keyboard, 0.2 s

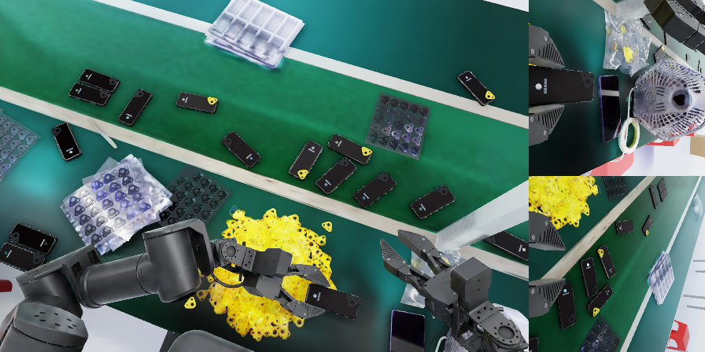R 256 771 166, -39 57 72, 88 1 47, 36. L 117 865 71, 80 55 -23, -28 1 -96, 46. Camera 950, 0 93 37, 100 0 0

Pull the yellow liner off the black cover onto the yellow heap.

R> d1 L> d35 f14 s31 q1 j1 x45
